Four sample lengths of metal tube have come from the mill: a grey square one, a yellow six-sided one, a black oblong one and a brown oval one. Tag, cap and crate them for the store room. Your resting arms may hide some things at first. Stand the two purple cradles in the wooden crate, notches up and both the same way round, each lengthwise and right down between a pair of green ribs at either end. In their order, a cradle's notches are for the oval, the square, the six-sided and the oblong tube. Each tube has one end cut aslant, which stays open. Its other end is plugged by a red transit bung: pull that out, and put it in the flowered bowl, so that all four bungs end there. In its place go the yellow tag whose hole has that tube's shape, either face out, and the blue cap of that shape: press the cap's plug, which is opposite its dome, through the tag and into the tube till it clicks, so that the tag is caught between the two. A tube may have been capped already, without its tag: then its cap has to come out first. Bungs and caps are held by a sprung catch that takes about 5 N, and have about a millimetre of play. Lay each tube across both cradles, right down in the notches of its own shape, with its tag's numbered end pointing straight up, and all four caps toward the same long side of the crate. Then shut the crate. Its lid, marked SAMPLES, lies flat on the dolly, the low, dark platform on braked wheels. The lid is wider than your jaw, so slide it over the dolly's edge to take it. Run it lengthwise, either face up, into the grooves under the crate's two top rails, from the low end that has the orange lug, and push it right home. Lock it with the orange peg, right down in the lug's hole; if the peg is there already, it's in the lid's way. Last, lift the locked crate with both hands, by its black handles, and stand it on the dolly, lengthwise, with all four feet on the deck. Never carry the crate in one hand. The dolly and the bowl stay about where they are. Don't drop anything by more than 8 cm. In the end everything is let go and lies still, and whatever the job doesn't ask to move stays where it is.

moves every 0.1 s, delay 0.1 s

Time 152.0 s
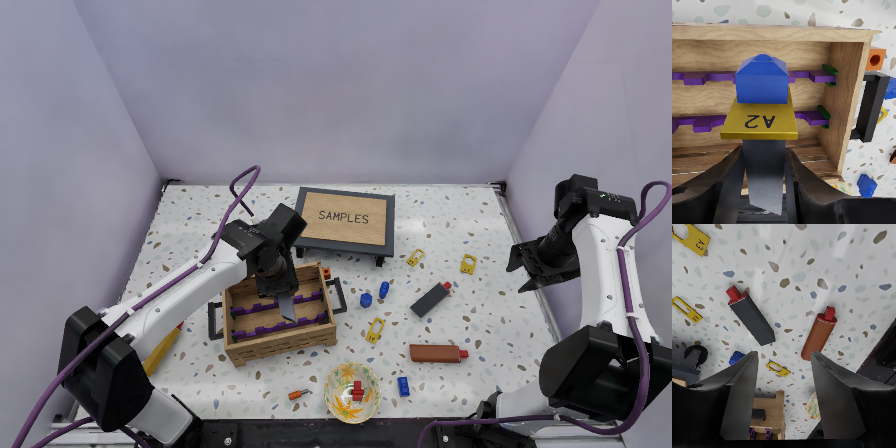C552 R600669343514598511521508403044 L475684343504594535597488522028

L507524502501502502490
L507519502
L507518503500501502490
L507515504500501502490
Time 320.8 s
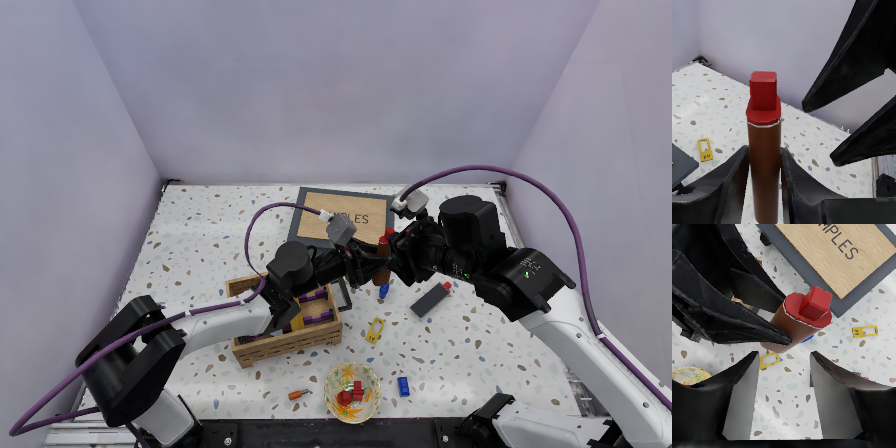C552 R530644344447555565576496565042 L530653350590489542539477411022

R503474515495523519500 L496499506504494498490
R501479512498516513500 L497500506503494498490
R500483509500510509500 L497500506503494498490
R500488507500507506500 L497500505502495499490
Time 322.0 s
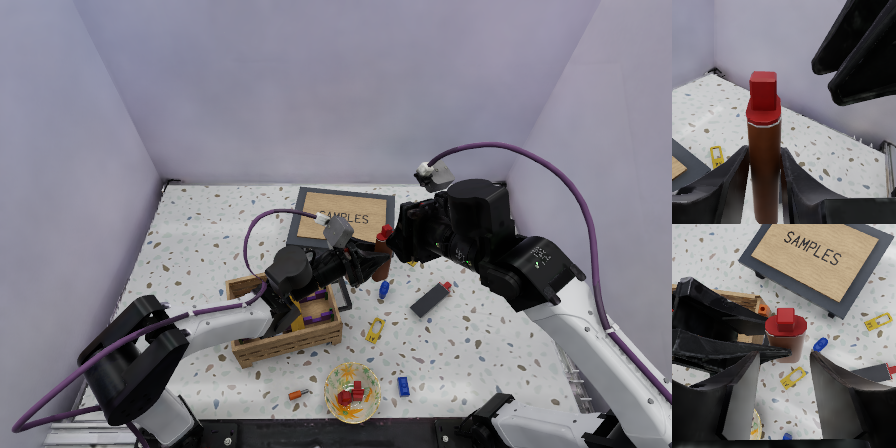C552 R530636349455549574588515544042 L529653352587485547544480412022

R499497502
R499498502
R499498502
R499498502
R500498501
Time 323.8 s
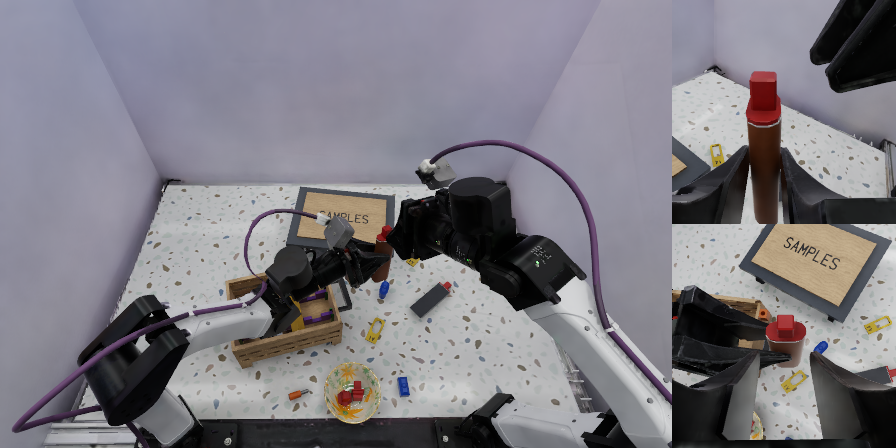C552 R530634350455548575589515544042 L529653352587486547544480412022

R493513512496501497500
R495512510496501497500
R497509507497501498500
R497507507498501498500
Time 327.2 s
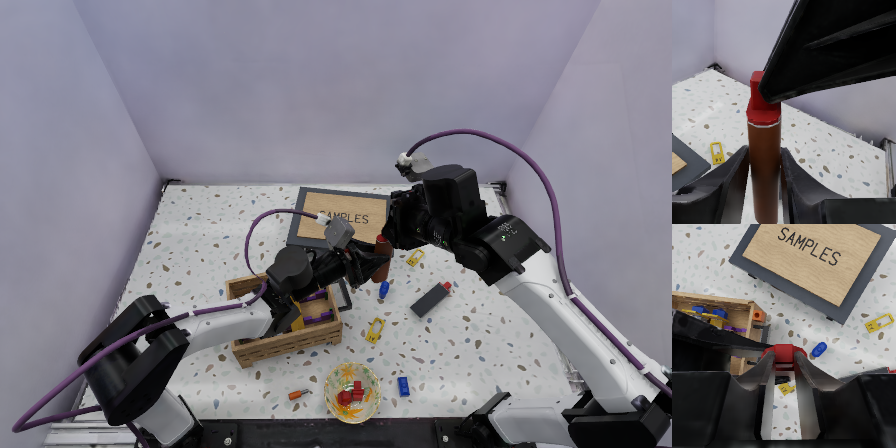C552 R527640356458556572590513542015 L529654352587487547544480413022

R499500500500500501486 L500497500
R499496501 L500500500500501500490
R499493503502501502490 L501504499499501501490
R499490504502501502490 L501506499498501502490
R499487504503501502490 L501509499498501502490
R498485505503501502490 L501510499498501503490
R498482505504501503490 L501512498497501503490
R498480506505501504490 L501514498497501504490
R498479506506501504490 L501515498496502504490
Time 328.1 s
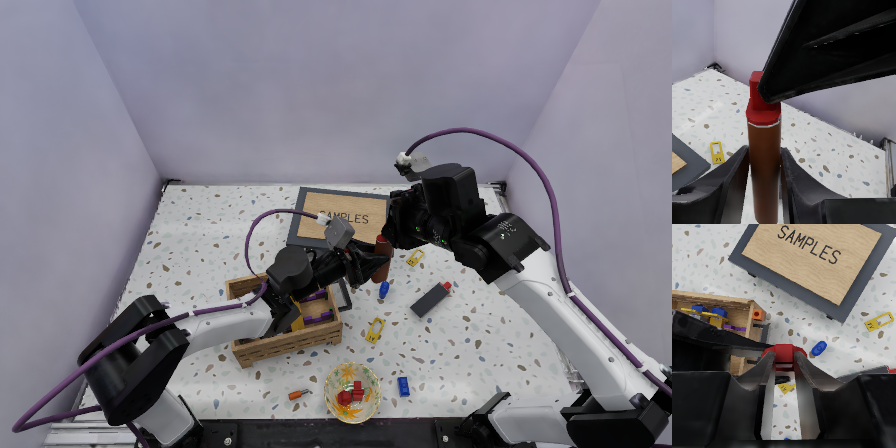C552 R527640357458556571590513542015 L529654352587487547544480412022

R498478507506501504490 L501516498496502504490
R498478506506501504490 L502516498496502504490
R498478506506501504490 L501516498496501504490
R498479506506501504490 L501516498496501504490
R498479506506501504490 L501516498496501504490
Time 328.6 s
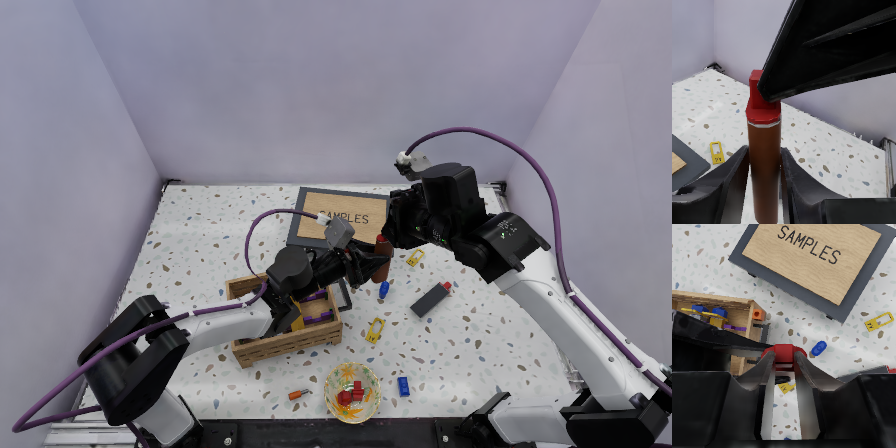C552 R527640357458557571590513542015 L529654352587487547544480412022

R498479507506501504490 L501516498496501504490
R498479506506501504490 L501516498496501504490
R498480506506501504490 L501516498496501504490
R498481506506501505490 L501517498496501505490
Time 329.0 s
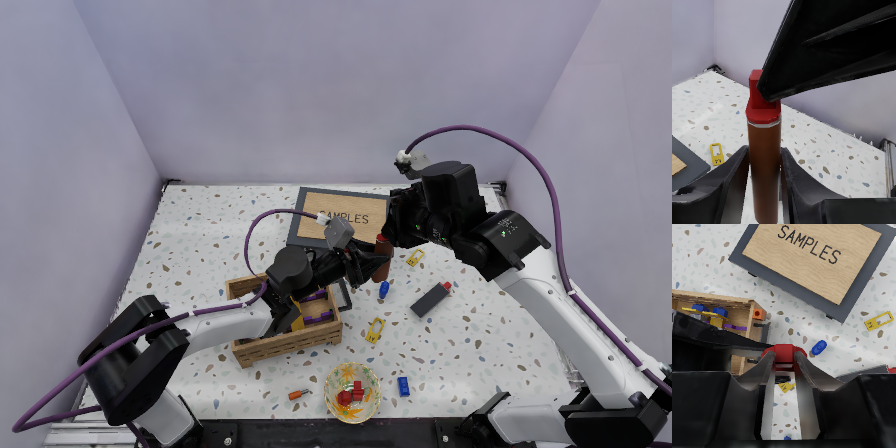C552 R527639357458557571590513542015 L529654352587487547544480412022

R498484506506501504490 L501517498496501505490
R498495502502500502490 L501510499498501503490
R501508496 L499499502
R503512493496500498490 L499491503502498497490
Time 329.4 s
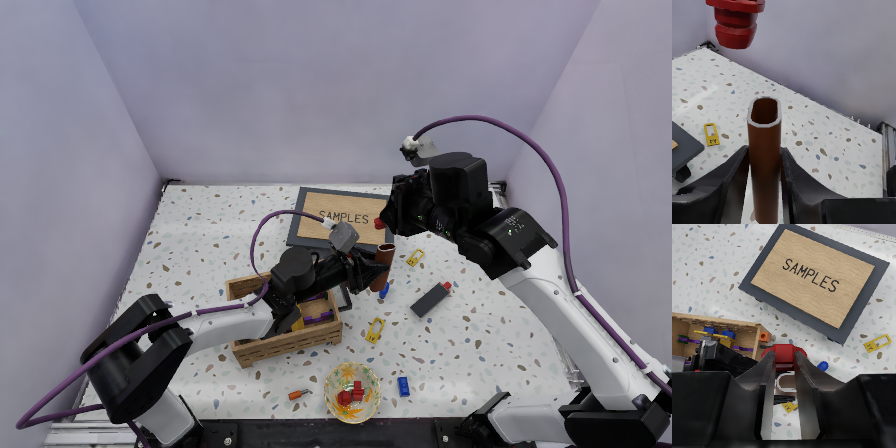C552 R525632360456547576589515542015 L530660350589495545543478412022

R503512493496500497490 L498489504503498497490
R503513494496500497490 L498489504503498497490
R504513495496500497490 L498489504503498497490
R503513496496500497490 L498490503502498497490
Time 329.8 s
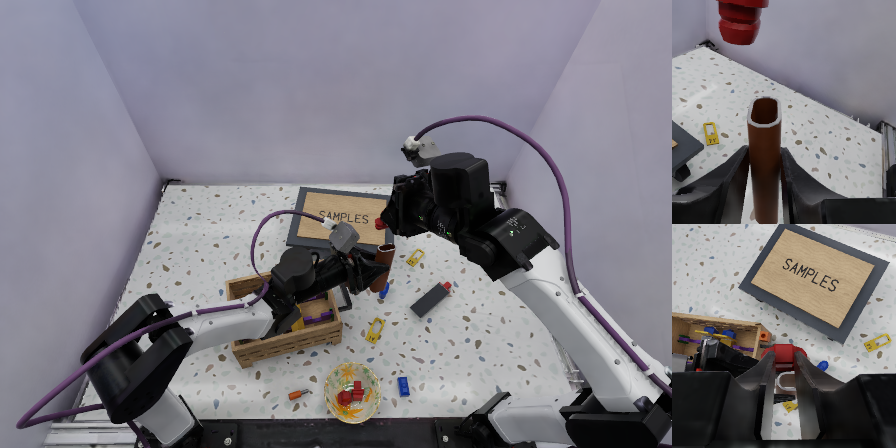C552 R526632359456548576589515542015 L530660350589495545543478412022

R502509497497500498490 L499491503502498497490
R501504498 L499494502
L499495502
L499498501
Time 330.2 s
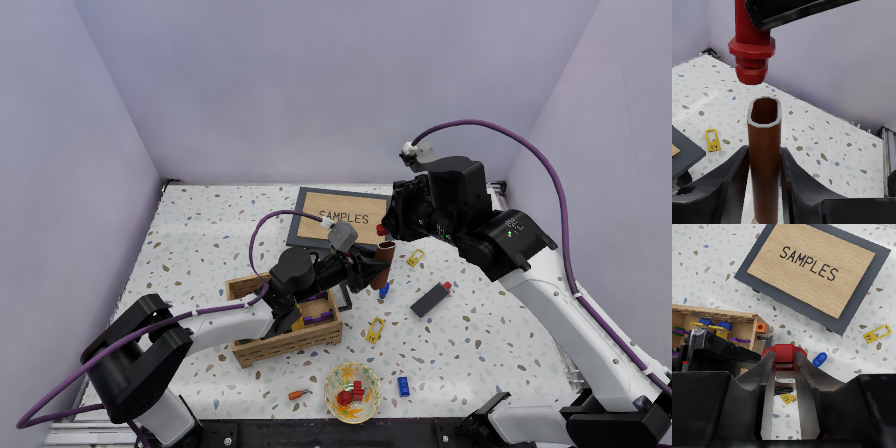C552 R526635358457551575590514542015 L530658351589492545543479412022

hold
hold
hold
R500504497497502500490 L491502508501494503490
R501508494494505500490 L482505517502487505490
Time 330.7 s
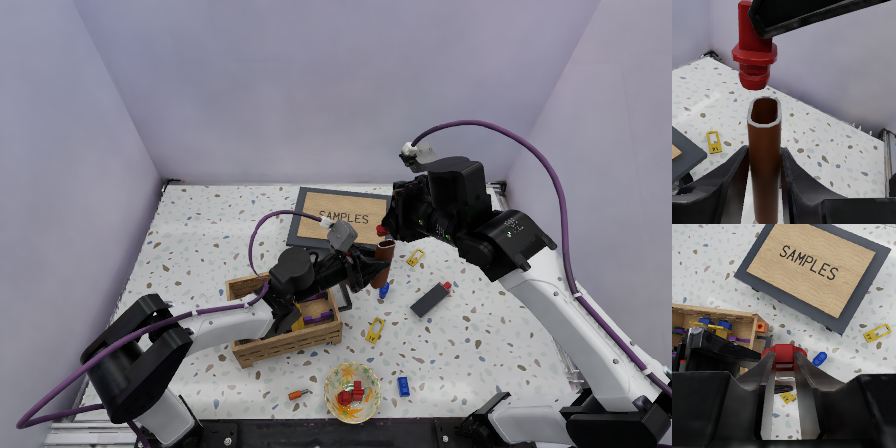C552 R527635358457551574590514541015 L530658351588492546544479413022

R505525484485515501490 L460506531505474509490
R507539474477524502490 L441508543508463514490
R499555458467530504490 L416502550511452517490
R493568446460534506490 L398496556514444519490
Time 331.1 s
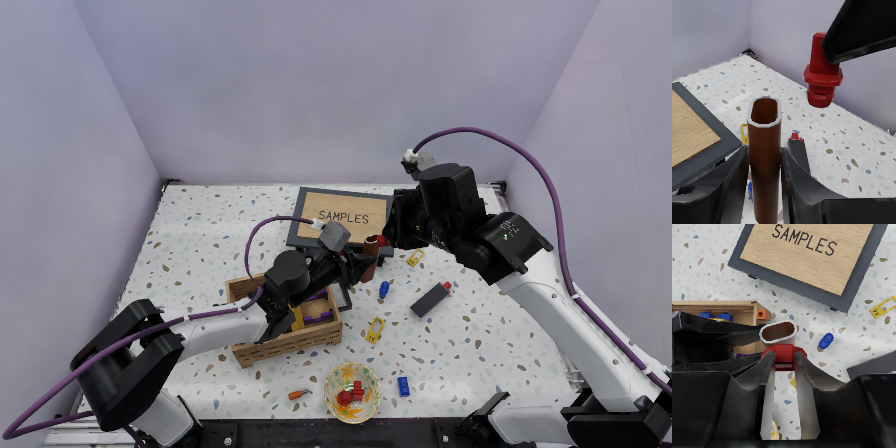C552 R527641353465560572594521528015 L521660358577495563562485423022

R486575444459535505490 L393496551513443520490
R482578445460535504490 L394496545512445520490
R477577447462533502490 L405494538511452516490
R473574447463530503490 L412489533512457512490
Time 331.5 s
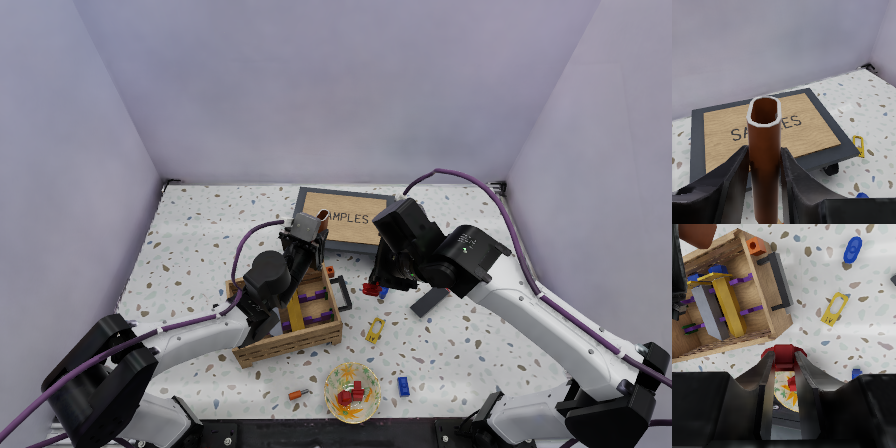C552 R521660337479582553595530492015 L493658372537494593593505463022

R475574441461526500490 L429492528510465510490
R478575434458521498490 L444501525506472509490
R481572443463516497490 L464513520501482509490
R482569453470513497490 L476516516498488508490
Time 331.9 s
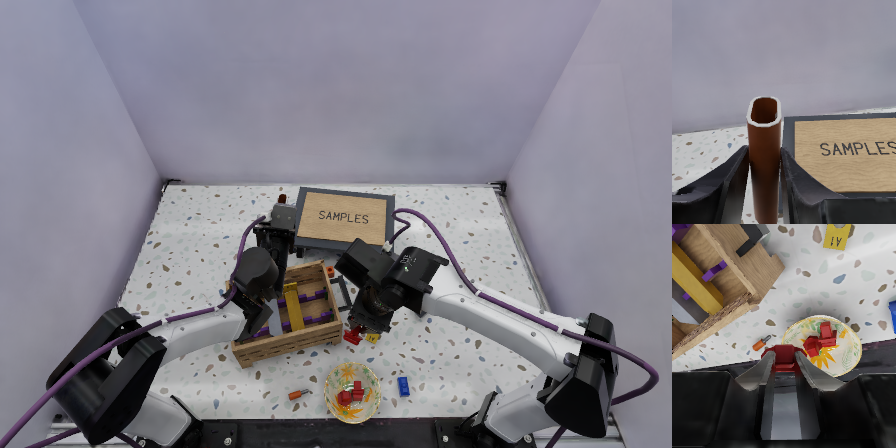C552 R514683321489596524590520462015 L473656380504486599599514498022

R492558466479509495490 L486509510498494505490
R499548473485505494490 L493504506499497504490
R504533481490502494490 L496502505499498503490
R506524485493501495490 L498502505499499503490
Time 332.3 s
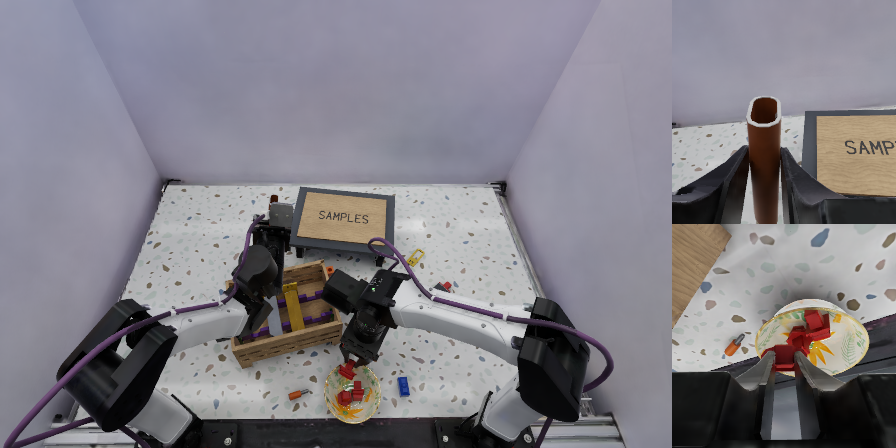C552 R513700311496600505587506451015 L468658382498488599598517504022

R504515489495500496490 L498502505499499503490
R503510490495500496490 L498502505499499503490
R502507491496499496490 L499502504
R503507491495499496490 L500500503
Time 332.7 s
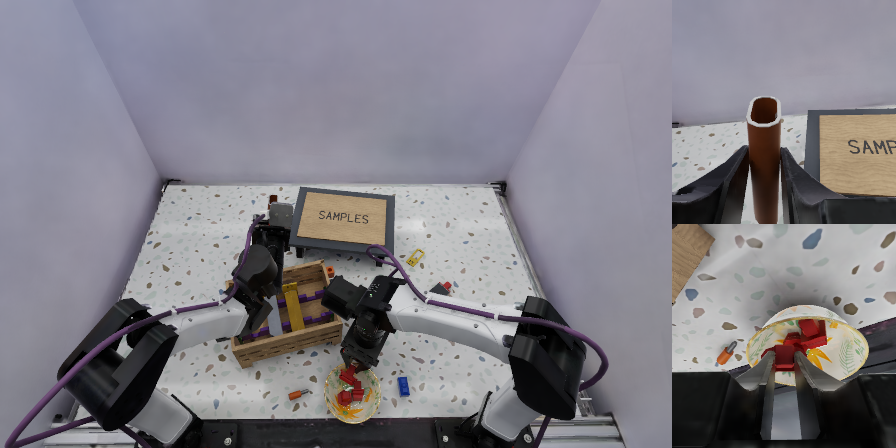C552 R514703310497600503587504450015 L468659383497488599598519505022

R503506492496499496490 L501498502
R503506492496499497490 L501497502
R503505493496499497490
R503502494497500498490
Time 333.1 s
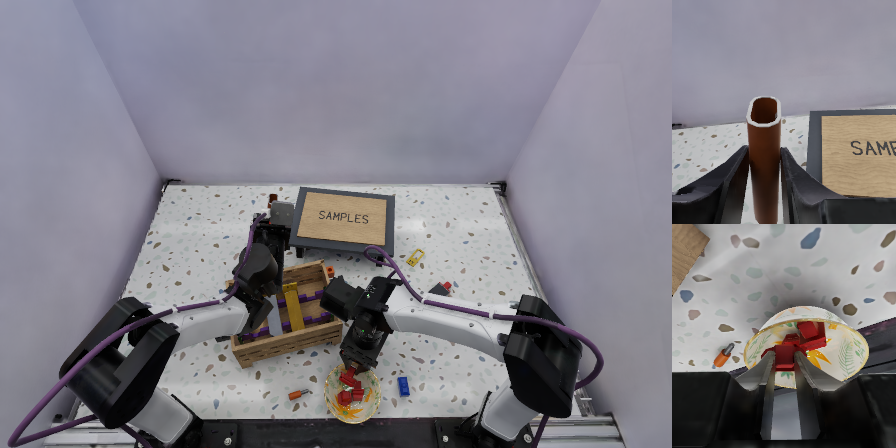C552 R514705309498600502587503450015 L468658383497488599598519506022

R503501496 L501502500
R502500498 L501502500
R502500498
hold
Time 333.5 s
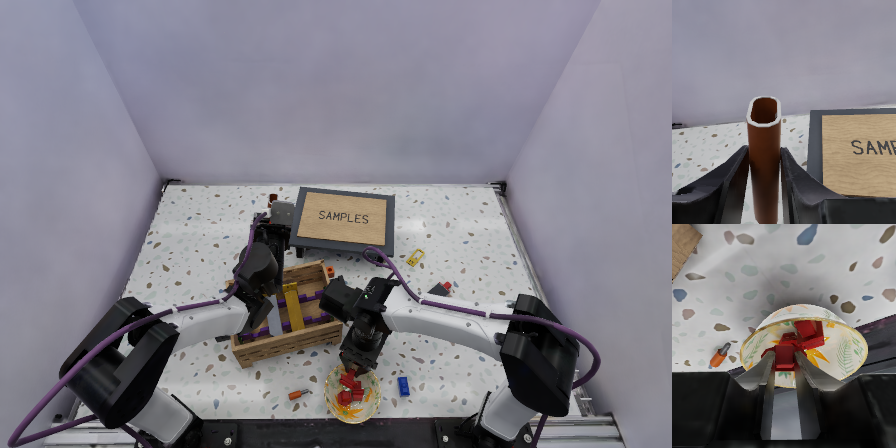C552 R514705308499600500587501450015 L468659383497488599598520505022

hold
hold
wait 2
R500500501500500500525
R500499501500500500525
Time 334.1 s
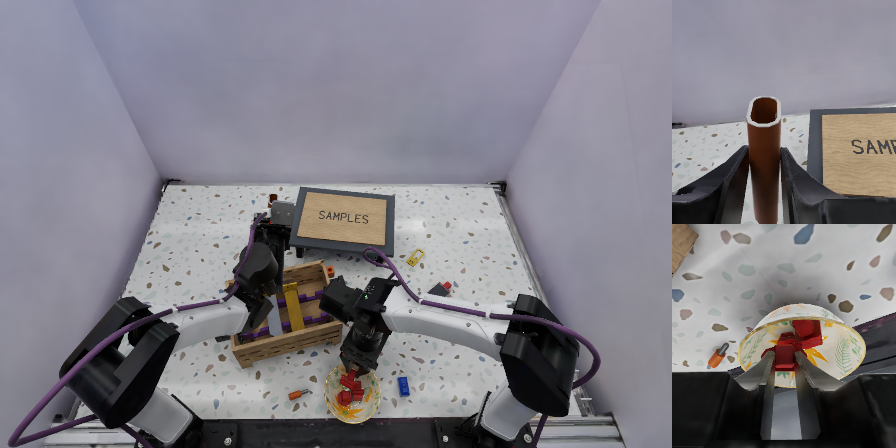C552 R514705308500600500587500450016 L468659383497489599598520505022

R500499500500500500523
R500500500
hold
hold
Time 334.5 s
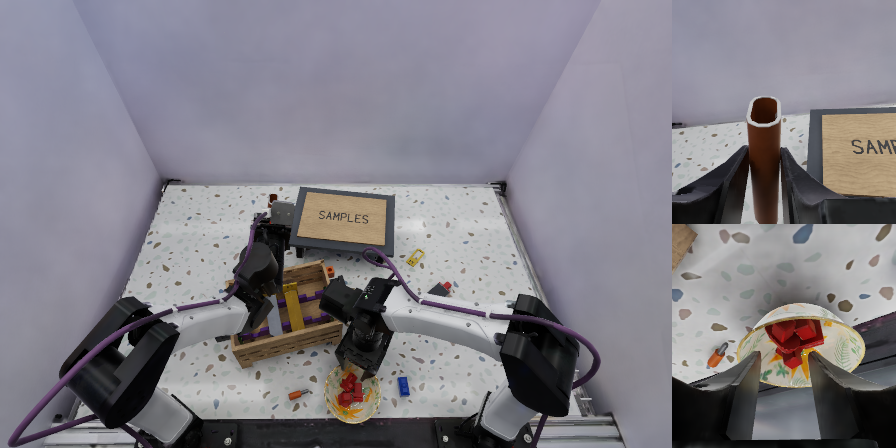C552 R514705308500600500587500450039 L468659383497489599598520505022

hold
R501495503501499500500
R502491504502498500500
R511485520511493498500
R519479536520487497500
R530468562535481495500
R538459582545478494500
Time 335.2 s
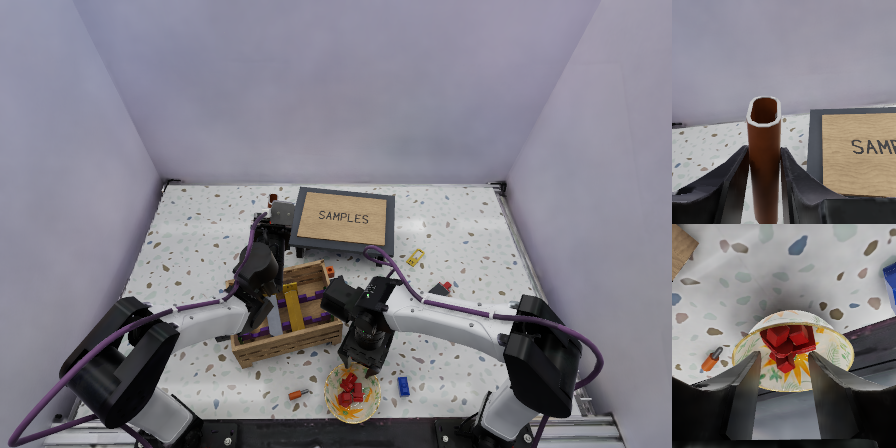C552 R517703310502600506590501456039 L468659383497489599598520505022

R533460593548482496500
R526467596547486498500
R519485591537492497500
R514498587530497496500
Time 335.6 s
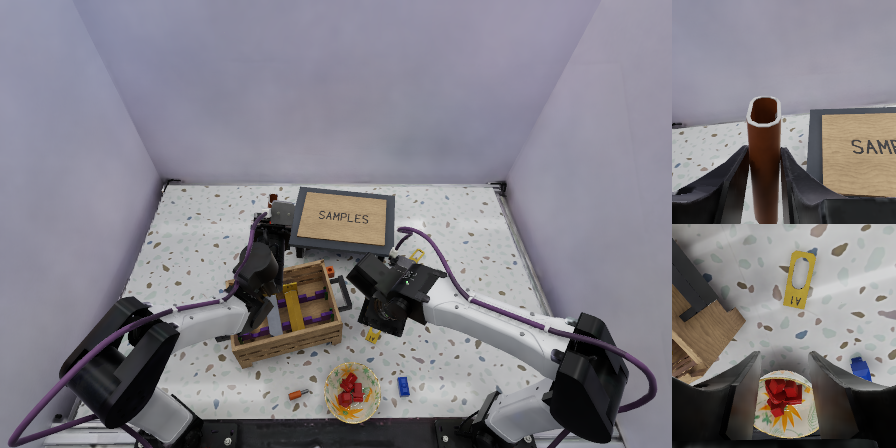C552 R527694333499590543595514472039 L468659383497489599598520505022

R513511574520500494500
R515523562512502492500
R515524543506503492500
R515519531504503493500
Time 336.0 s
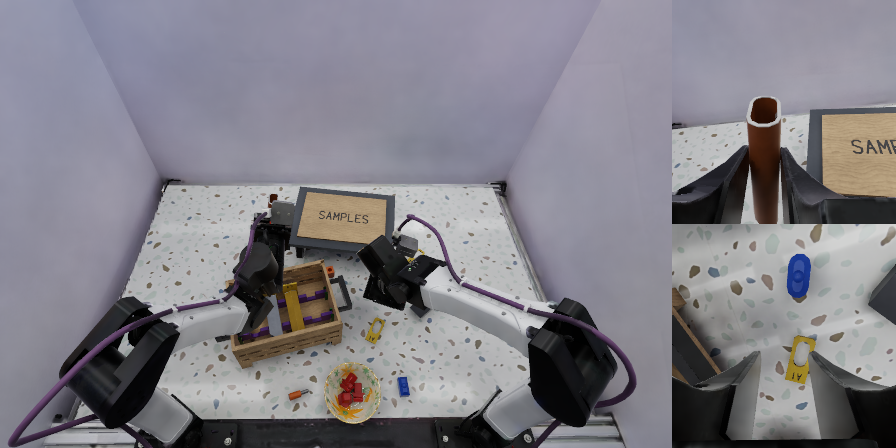C552 R531700351504584554595513473039 L468659383497489599598520505022

R509507521505502496500
R506498517506501498500
R503495515507501499500
R503495514506501499500
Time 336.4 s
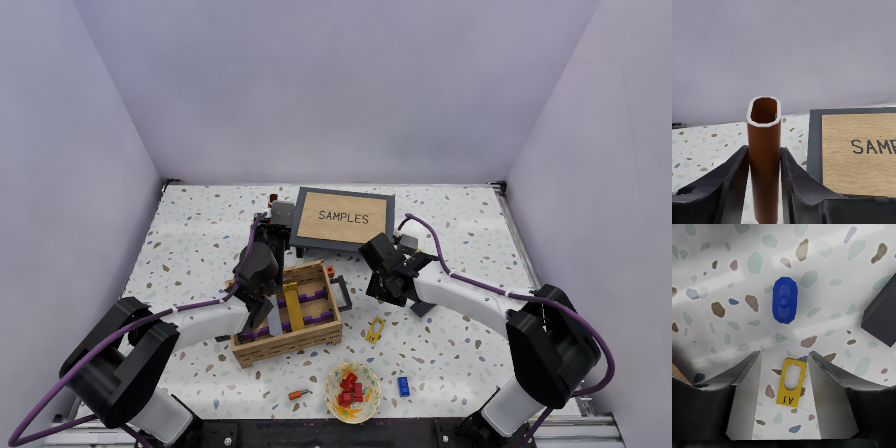C552 R534704354508585552595509471039 L468659383497489599598520505022

R502495513506501499500
R503495512506501499500
R502496511505500499500
R502497508504500499500
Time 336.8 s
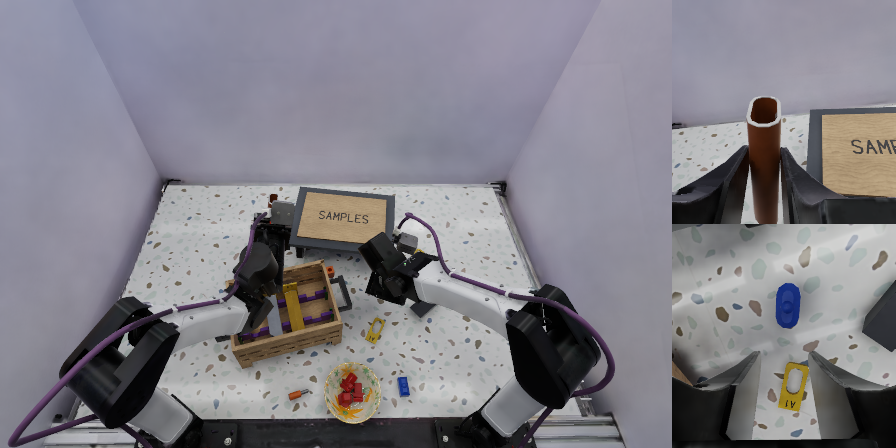C552 R534703356508583555595510471039 L468659383497489599598520505022

R502499504
hold
hold
R501501498
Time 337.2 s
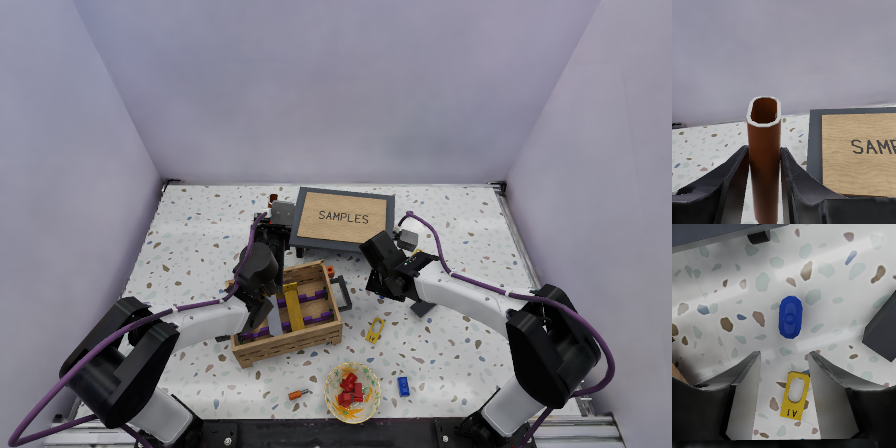C552 R534703358509581558595510471039 L468659383497489599598520505022

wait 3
R501504501498501499500
R502507503
R503514507496502497500
R504518510495503497500
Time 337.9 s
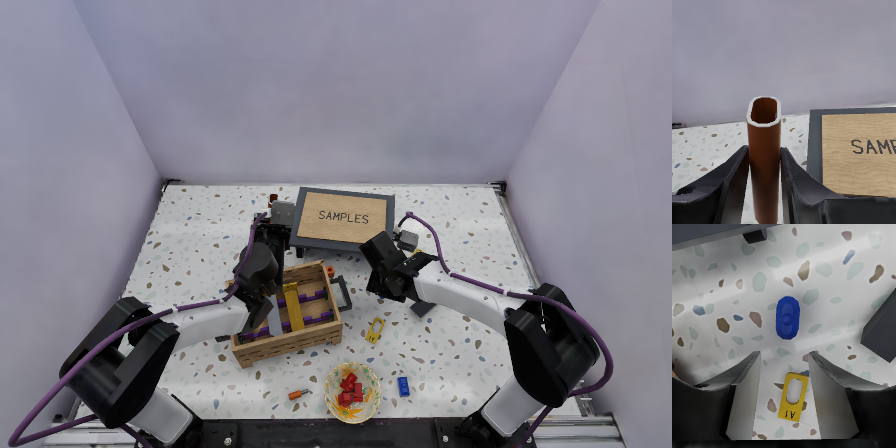C552 R535704358510582556595508470039 L468659383497489599598520505022

R502515512496503497500
R500509513498502499500
R497503514500502500500
R497501513500502500500
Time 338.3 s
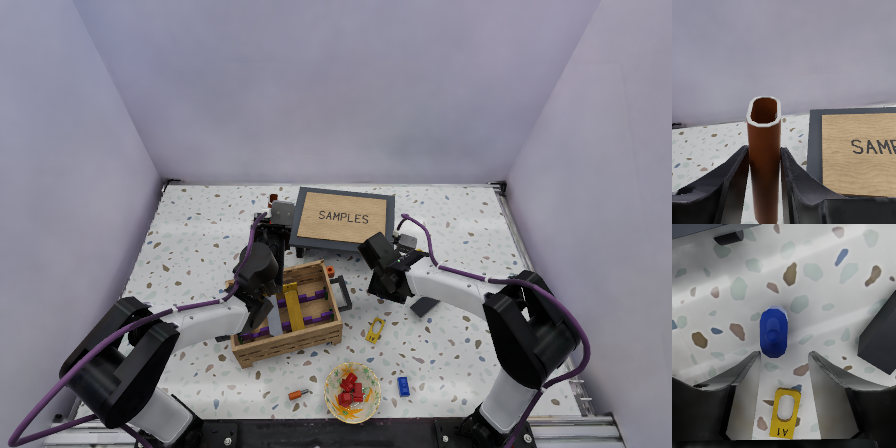C552 R537711359516585551595502467039 L468659383497489599598520505022

R496502513
R497502512500501500500
R497502512
R497501513500501500500
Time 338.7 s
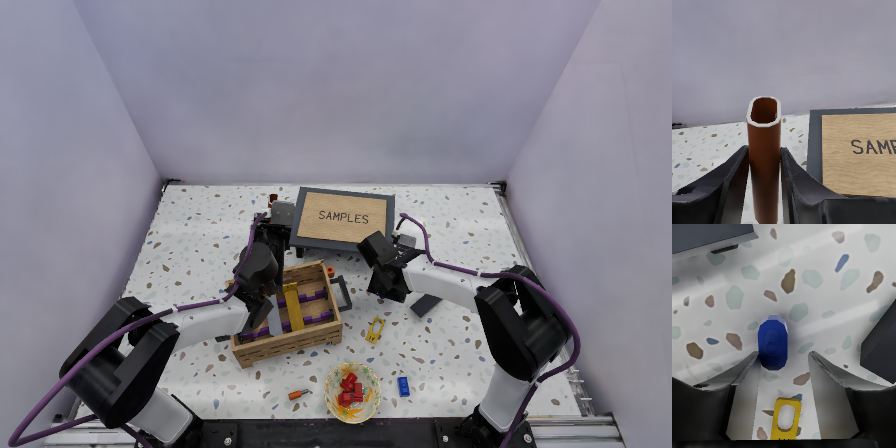C552 R538713361517585549594500466039 L468659383497488599598520505022

R496500512
R495497510
R495496508
R495495507
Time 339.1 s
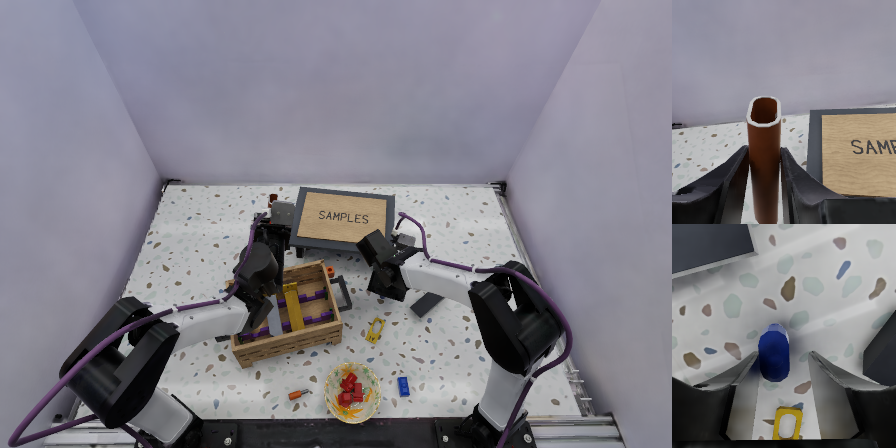C552 R538715362519586548594499465039 L468659383497488599598520505022

R495495507
R495495507
R496495506
R498498503
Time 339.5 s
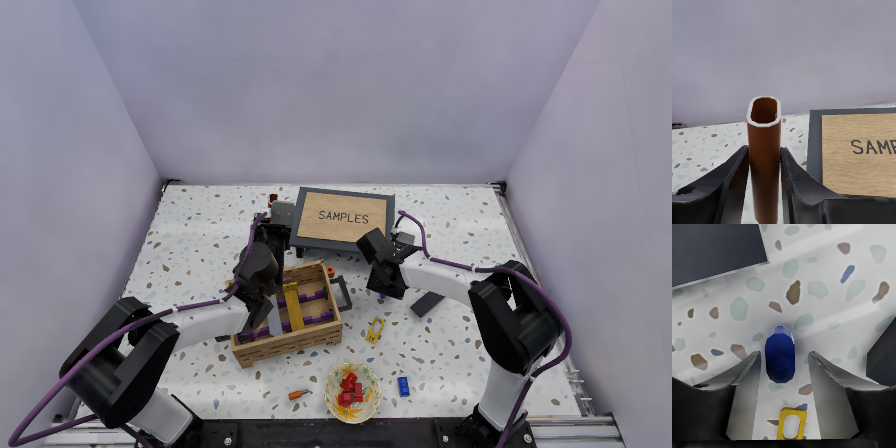C552 R537714364518585549594500465039 L468659383497488599598520505022

hold
R501501499
hold
hold
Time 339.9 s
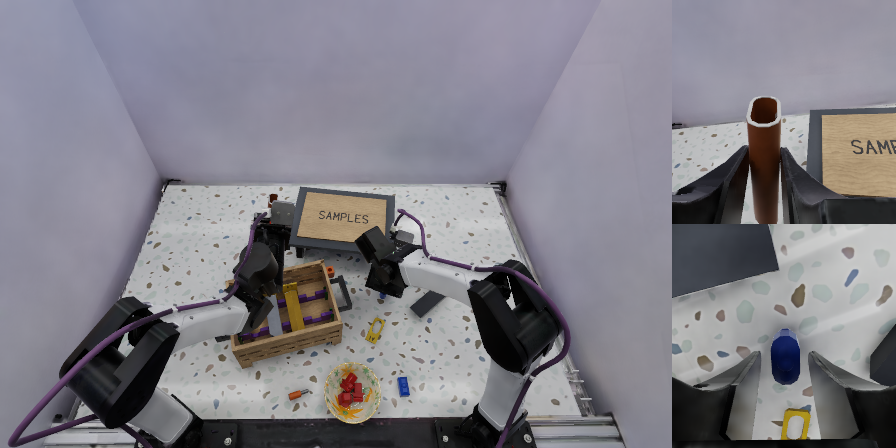C552 R537714364518585550594501465039 L468659383497488599598520505022

hold
R501500499500501500461
R500500499500501500461
R500500499500500500475
R500500500500500500479
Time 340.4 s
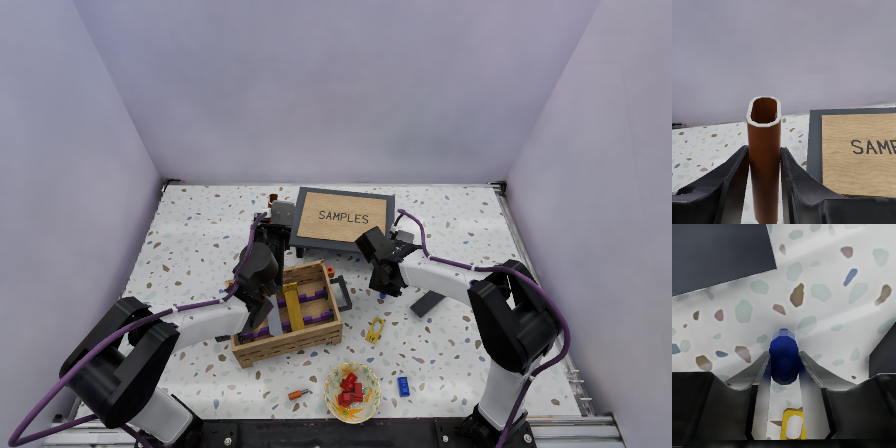C552 R537714364518585549594500465021 L468659383497488599598520505022

R500500500500500500479
R500500500500500500479
R500497498
R501494497499500499490
R501487492499502499490
R501481487499503500490
R495475477503512504490
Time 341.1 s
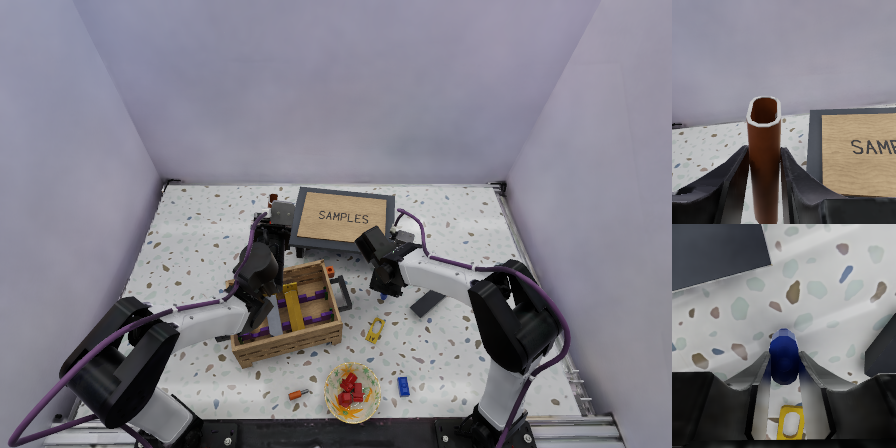C552 R538713363519586547594498465021 L468659383497488599598520505022

R488470467508520508490
R481475456510518509490
R481487447508514508490
R491504449502507502490
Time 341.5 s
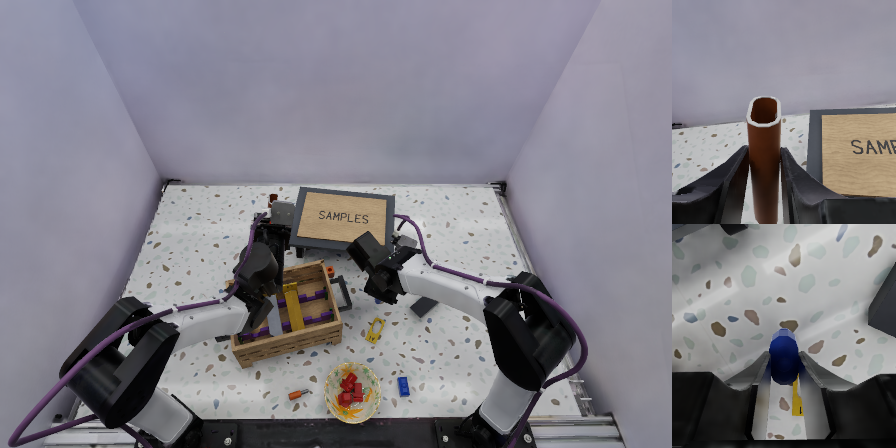C552 R532706354519584550589507455021 L468659383497488599598520505022

R497513457499502498490
R503513473498501497490
R507511483499501497490
R508507491500502498490
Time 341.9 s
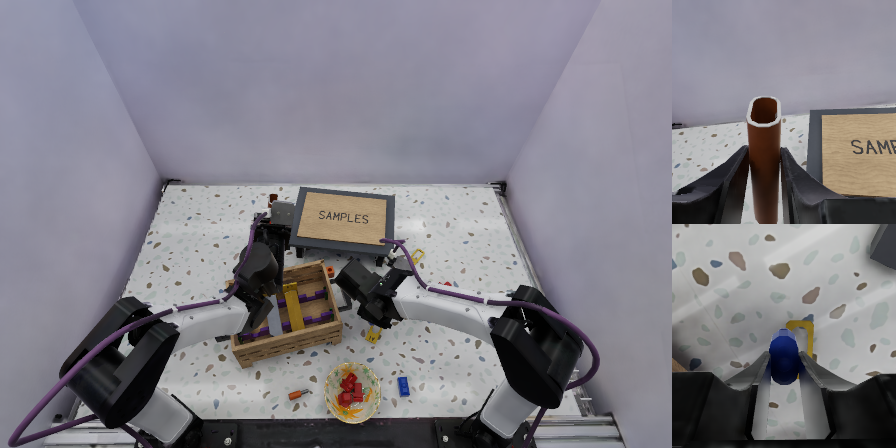C552 R529709343519585549589506455021 L468659383497488599598520505022

R507504494
R506503495
R505502495
R505503495
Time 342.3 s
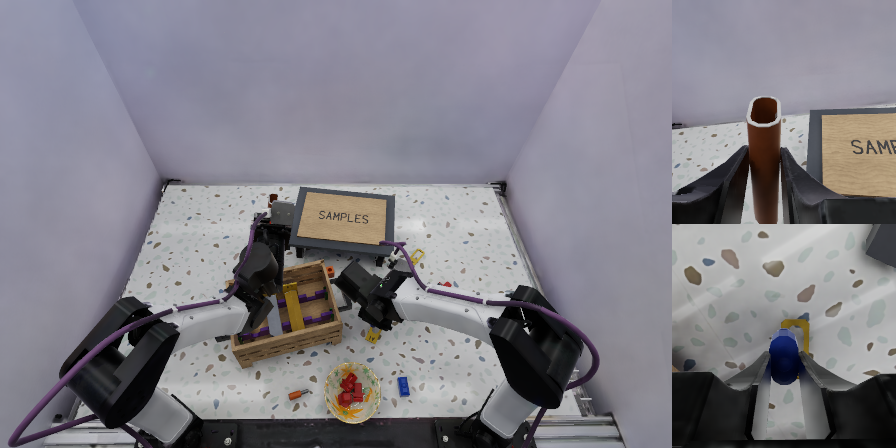C552 R530709342520585549589506454021 L468659383497488599598520505022

R505503495
R504502495
R501499497
R500497500
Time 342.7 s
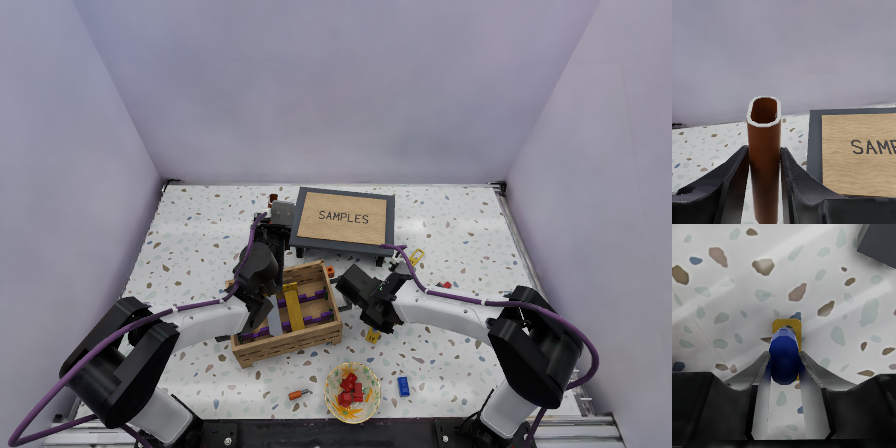C552 R531711341522585548588504453021 L468659383497488599598520505022

R499497501
R500498501
hold
hold
